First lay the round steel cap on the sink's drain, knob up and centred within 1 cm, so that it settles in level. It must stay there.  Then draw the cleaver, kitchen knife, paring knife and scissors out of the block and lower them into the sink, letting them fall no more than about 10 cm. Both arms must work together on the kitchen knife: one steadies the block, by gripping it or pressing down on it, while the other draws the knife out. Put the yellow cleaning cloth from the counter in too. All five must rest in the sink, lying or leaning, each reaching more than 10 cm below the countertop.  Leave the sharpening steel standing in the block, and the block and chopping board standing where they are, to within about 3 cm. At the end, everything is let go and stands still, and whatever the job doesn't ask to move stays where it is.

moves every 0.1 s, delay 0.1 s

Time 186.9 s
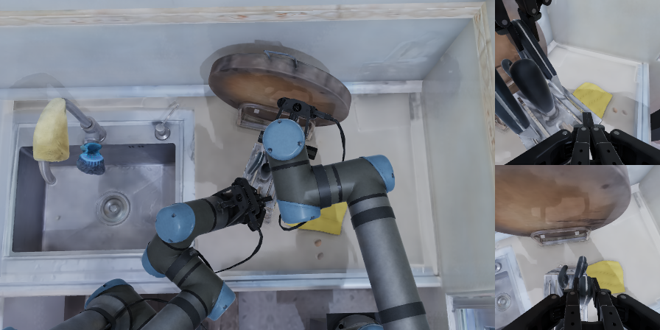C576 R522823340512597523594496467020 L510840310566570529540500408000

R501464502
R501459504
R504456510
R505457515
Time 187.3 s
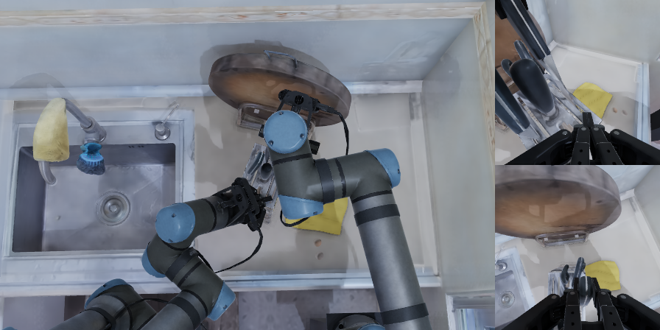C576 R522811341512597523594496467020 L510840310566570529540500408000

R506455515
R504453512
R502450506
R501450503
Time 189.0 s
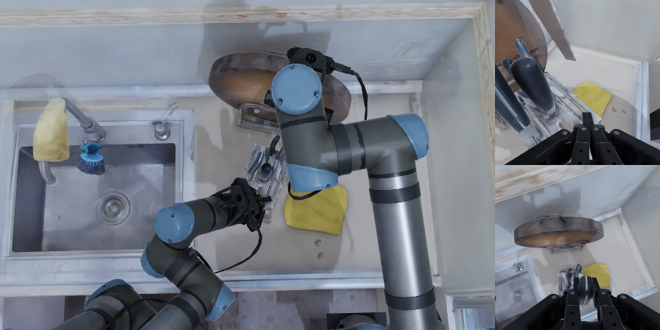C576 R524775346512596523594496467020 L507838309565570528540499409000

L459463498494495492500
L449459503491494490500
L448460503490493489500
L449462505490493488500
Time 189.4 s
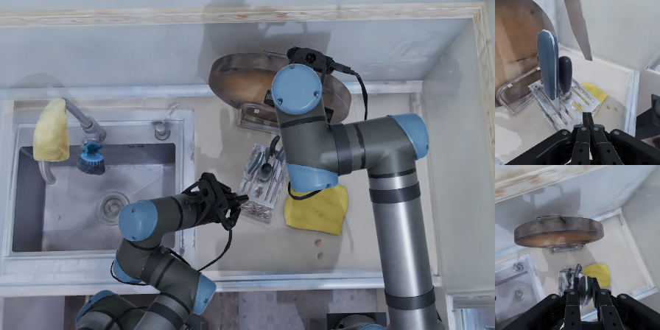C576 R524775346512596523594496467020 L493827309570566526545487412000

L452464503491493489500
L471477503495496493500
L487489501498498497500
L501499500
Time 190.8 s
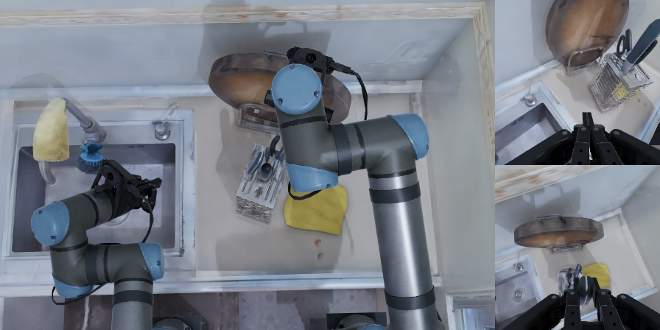C576 R524775346512596523594496467020 L433829317546576546582483445000

L365529462489469515500
L373527445487470514500
L387524433487472512500
L406520429487476509500
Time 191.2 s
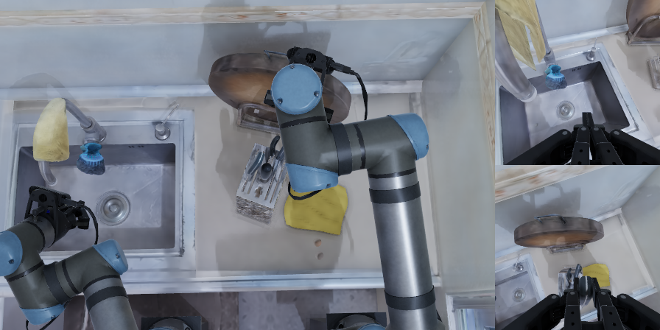C576 R524775346512596523594496467020 L392838303518587546597493477000

L426516432488480507500
L447511444490485505500
L469507463494491503500
L487502484498496501500
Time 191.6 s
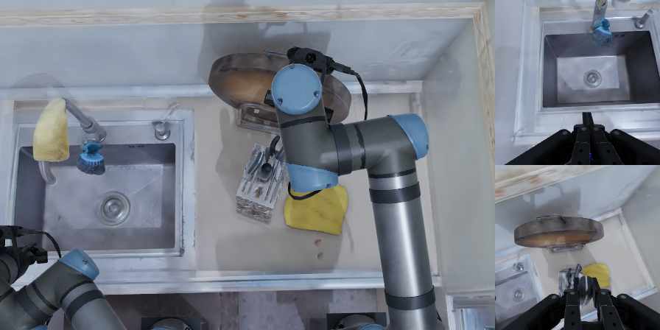C576 R524775346512596523594496467020 L367844280500594535600500501000

L497500496
hold
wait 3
R496503495501499499490
R484512482502498495490
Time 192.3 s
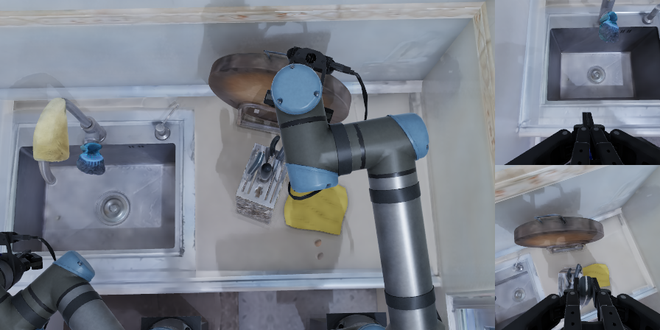C576 R524776346512596523594496467020 L365844277499594534600500503000

R470523463503495489490
R459530445506493484490
R458534435510491482490
R462532431513491483490
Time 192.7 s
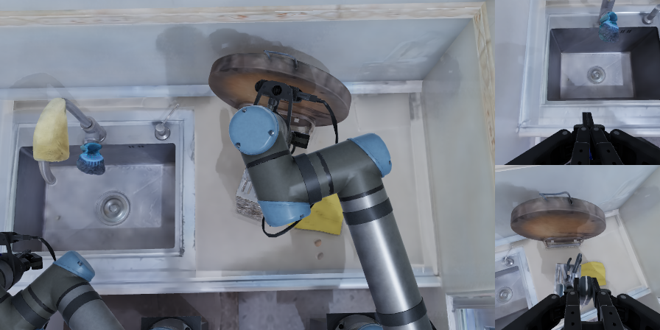C576 R513785332524593529595484473020 L365844277499594534600500503000

R470528435515491485490
R479521446514492488490
R488513465510494493490
R496504484505497497490
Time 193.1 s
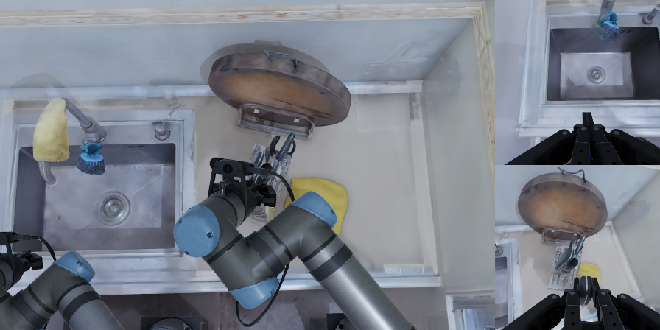C576 R503795311536581547593471479020 L365844277499594534600500503000

R499499496
R500498499
hold
hold
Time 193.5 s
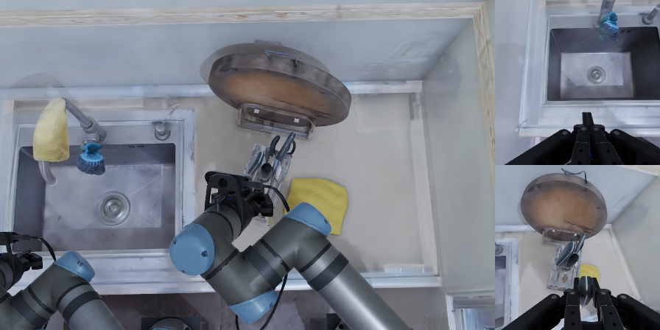C576 R502795308536579550593470480020 L365844277499594534600500503000

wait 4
R496502502500501502490
R485511507499502505490
R467525514499505510490
R448540522498508514490
R431554527498511518490
R418567529496513522490
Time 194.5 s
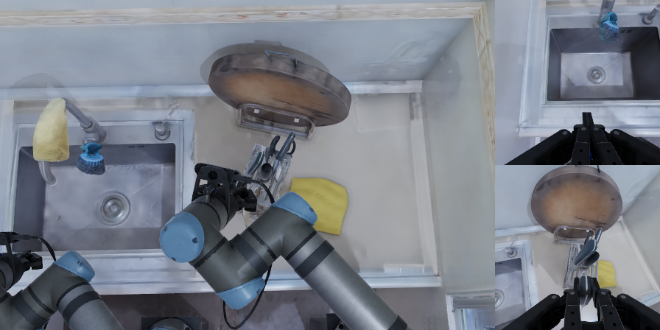C576 R490805313528584546595482473020 L365844277499594534600500503000

R408580529495515525490
R400590527493517527490
R396600522491519527490
R395608515488520528490
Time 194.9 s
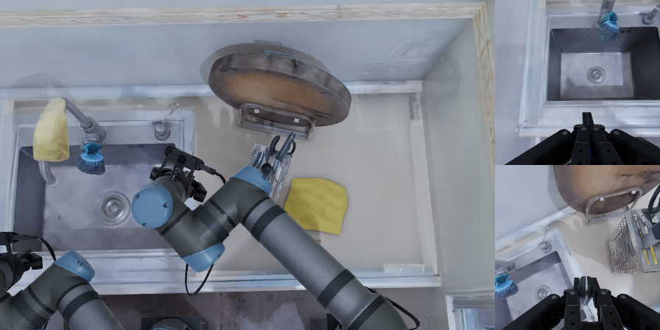C576 R451837324506593535587513453020 L365844277499594534600500503000

R398613508486520527490
R404616500484519527490
R412615491482519525490
R423613482481518523490
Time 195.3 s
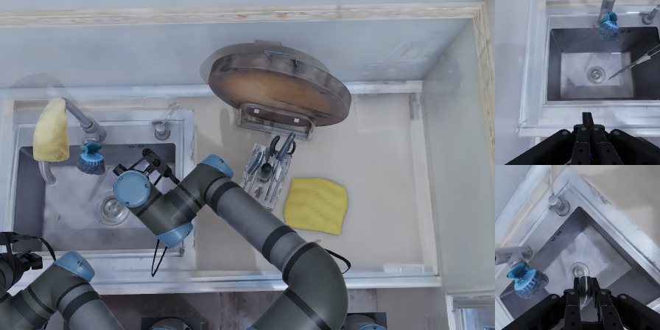C576 R420872325483596521569527432020 L365844277499594534600500503000

R433607475481517520490
R446599471481515518490
R457588468481513515490
R468576468483510512490
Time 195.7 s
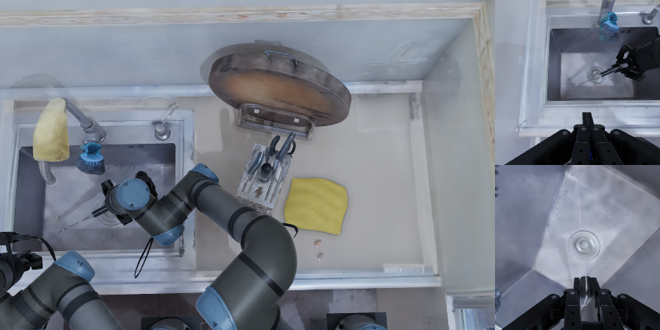C576 R397909317461592504546523414020 L365844277499594534600500503000

R477562471486508509490
R486546477489506507490
R493529485493504504490
R498514492496501502490
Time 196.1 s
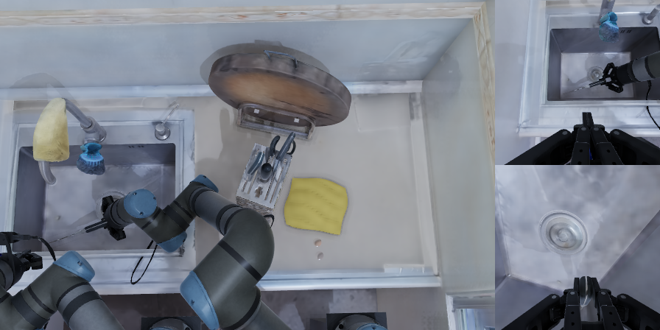C576 R388929307451587494535513407020 L365844277499594534600500503000

R500506497
R500503499
R501503500
R501503500
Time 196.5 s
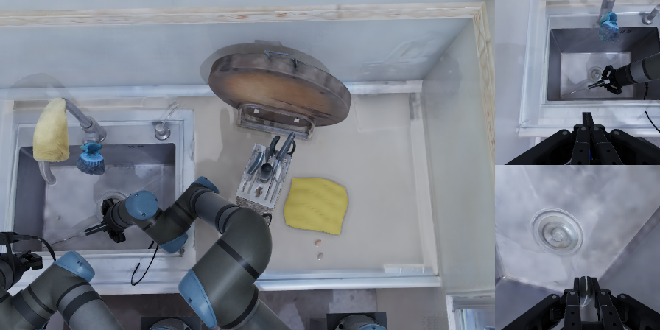C576 R388931306450586492534511407020 L365844277499594534600500503000

R501503500
R501503499
hold
hold
hold
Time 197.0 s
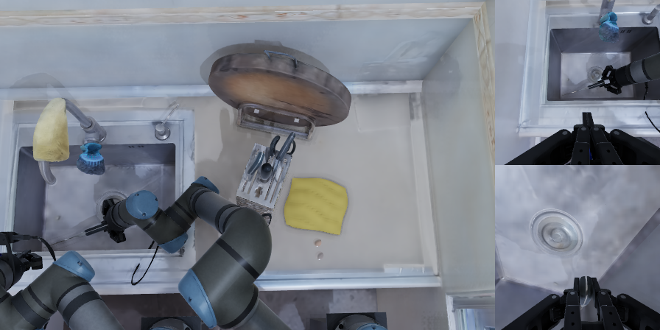C576 R388931306450586492534511407020 L365844277499594534600500503000

R500500500500500500516
R500500500500500500516
R500500500500500500516
R500500500500500500507
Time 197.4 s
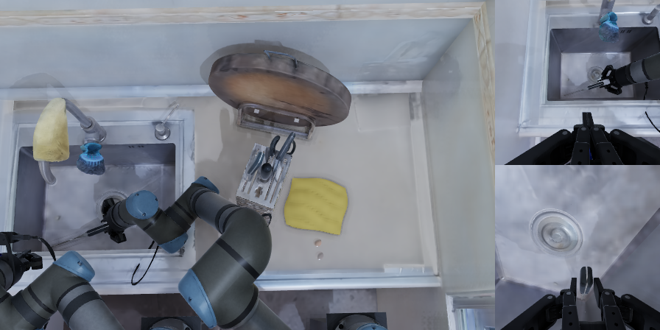C576 R388931306450586492534511407032 L365844277499594534600500503000

hold
hold
hold
hold
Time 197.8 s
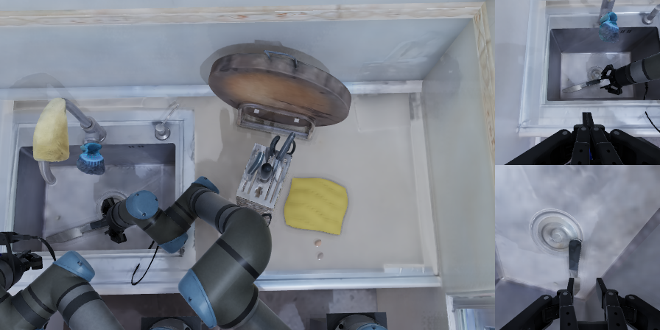C576 R388931306450586492534511407036 L365844277499594534600500503000

hold
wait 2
R501490500
R501481500
R505465503502497498500
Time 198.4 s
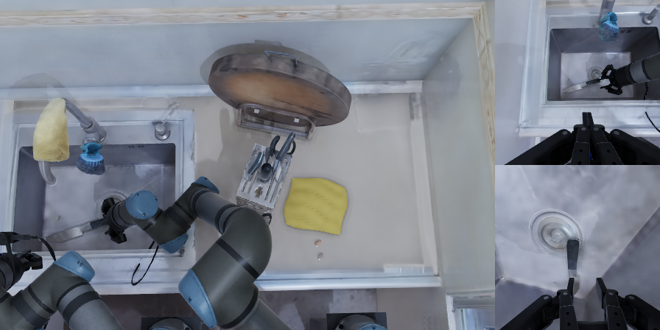C576 R389930306450586492534511407036 L365844277499594534600500503000

R507455506504494497500
R513448510506489495500
R515447511507487494500
R517446512508485493500
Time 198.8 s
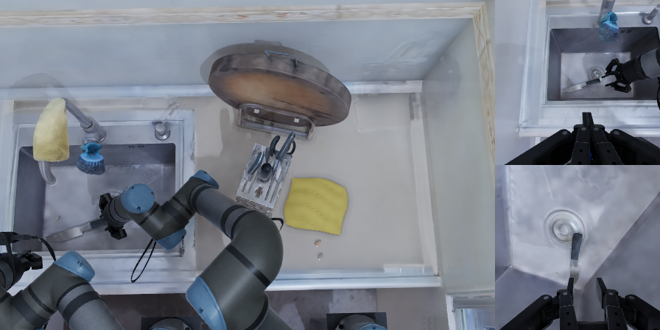C576 R392916307455589491543513411036 L365844277499594534600500503000

R517445512508485493500
R516448512507486493500
R515451512507487494500
R508469508504492496500
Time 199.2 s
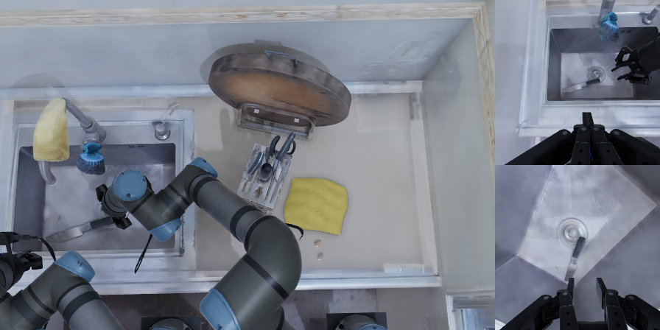C576 R398899311465593492560515421036 L365844277499594534600500503000

R503483505502496499500
R499496502
R499498501
R500498500
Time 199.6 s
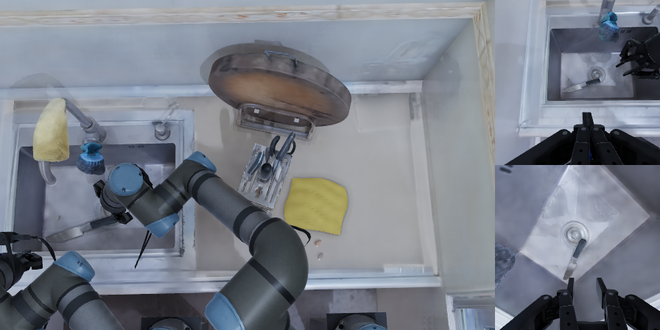C576 R400893313468594492564516425036 L365844277499594534600500503000

hold
hold
R499498500
R499498500
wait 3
R508489512503500499500
R531462541509500496500
R568425577518499492500
R557439562514499493500
R581421569517498489500
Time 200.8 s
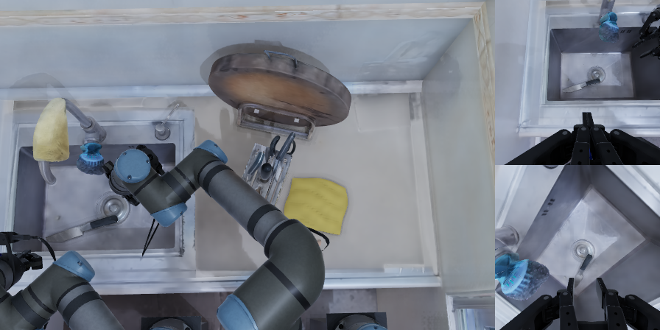C576 R413877329473596505566522428036 L365844277499594534600500503000

R609405570519498484500
R599412563517498486500
R605413546515499485500
R611415533512499482500
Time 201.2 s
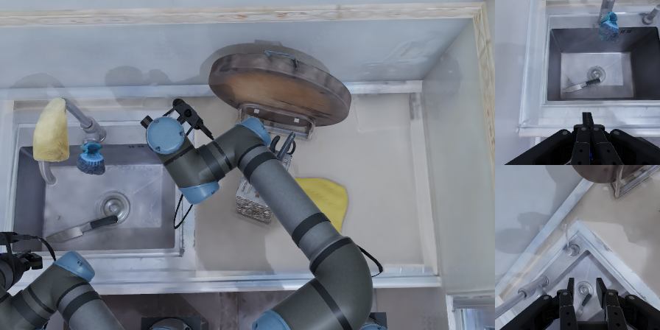C576 R445847351488596525571526435036 L365844277499594534600500503000

R599423529511500485500
R577442513507500487500
R550464506505500492500
R543470505504500492500
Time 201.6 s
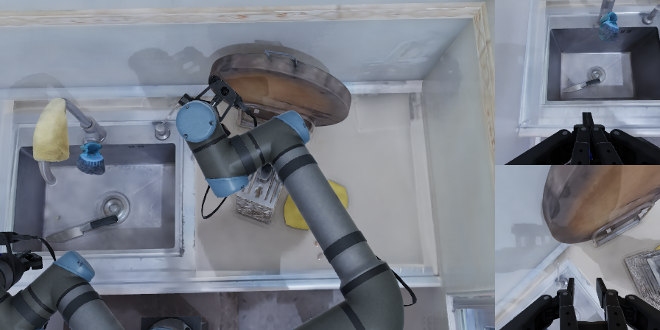C576 R477822360505593536575521438036 L365844277499594534600500503000

R511494501
R501503500
R500503500
R500503500
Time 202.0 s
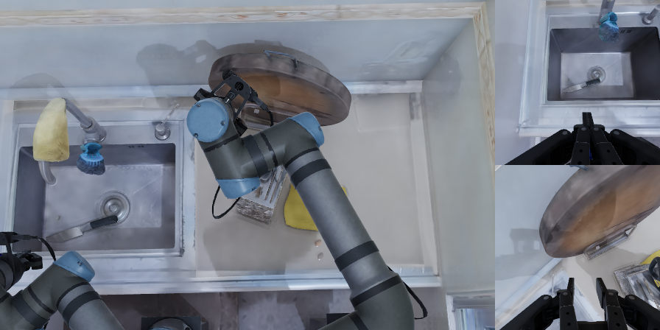C576 R484817361509592539576519438036 L365844277499594534600500503000

R500503500
R500502500
hold
hold
hold
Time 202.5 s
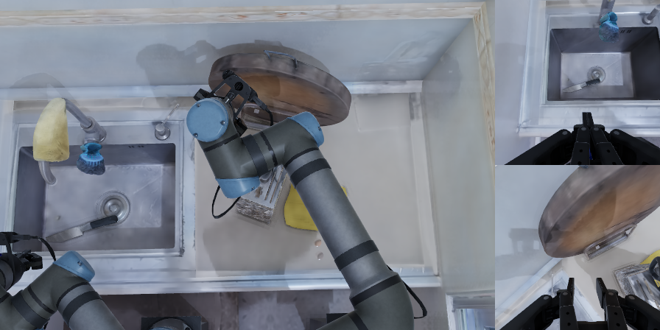C576 R484818361509592539576519438036 L365844277499594534600500503000

R513498496500498500500
R544492484500495498500
R581487467501492495500
R599487452502490493500
R591495448503490493500
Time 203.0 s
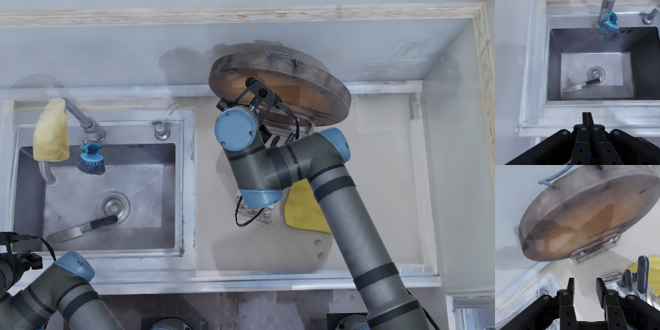C576 R502816354510592539581515443036 L365844277499594534600500503000

R562500459502492495500
R529500479502496498500
R507498495
R500498500
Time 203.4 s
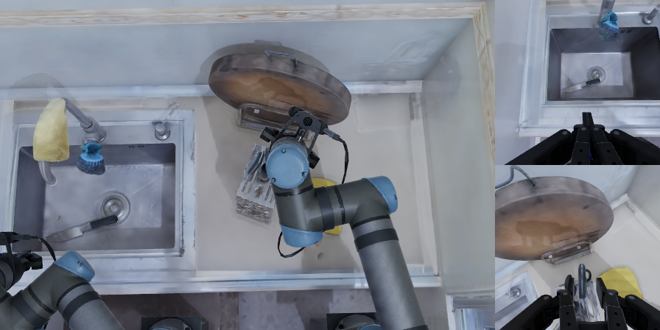C576 R522816341511590542586512451036 L365844277499594534600500503000

R500498500
R500498500
R500498500
R500498500
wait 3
R501513508
R503539520
R505553524
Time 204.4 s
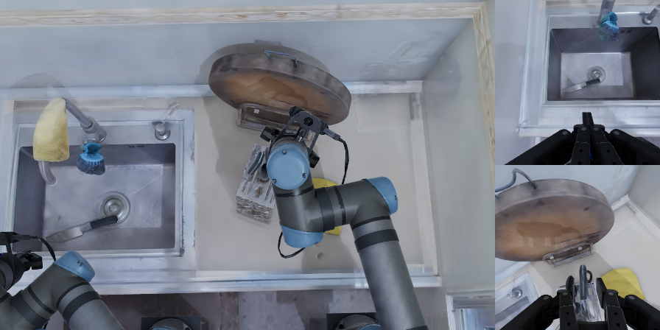C576 R522817343511590543586513451036 L365844277499594534600500503000

R504538515
R502514505
R500502500
R500502500
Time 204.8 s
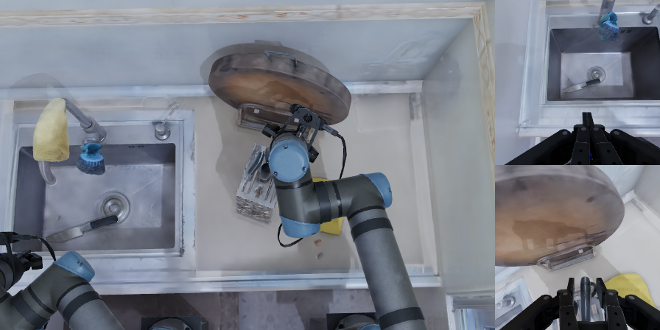C576 R524828348511590543586513451036 L365844277499594534600500503000

hold
hold
hold
hold
R500500500500500500464
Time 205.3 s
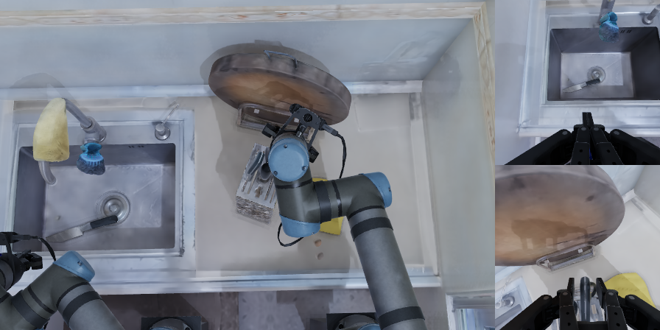C576 R524829348511590542586513451036 L365844277499594534600500503000

R500500500500500500464
R500500500500500500466
R500500500500500500483
R500500500500500500484
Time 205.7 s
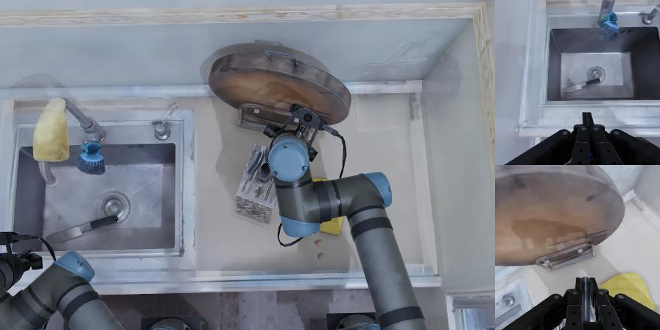C576 R524829348511590542586513451016 L365844277499594534600500503000

R500500500500500500484
R500500500500500500484
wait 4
R500489500
R500478500
R501466500
R501463499
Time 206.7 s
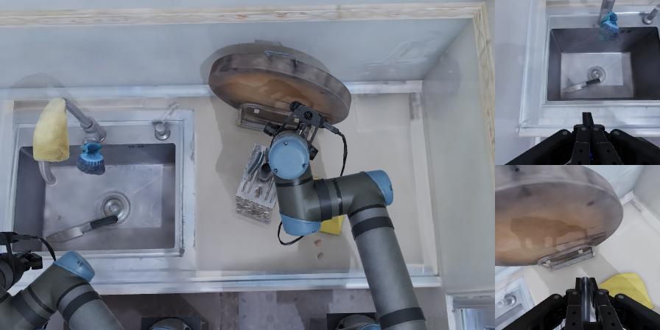C576 R524825348511590542586512451016 L365844277499594534600500503000

R501461499500499500490
R501461499
R497458497499498499490
R494456495499498497490
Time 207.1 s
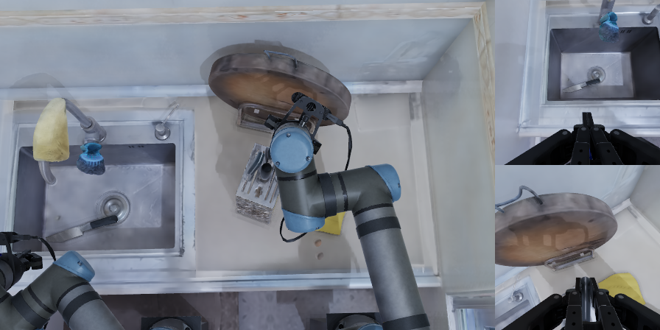C576 R524811348511590541587512452016 L365844277499594534600500503000

R478456487496494492490
R466459480493491489490
R458464476492489487490
R460467477492489487490
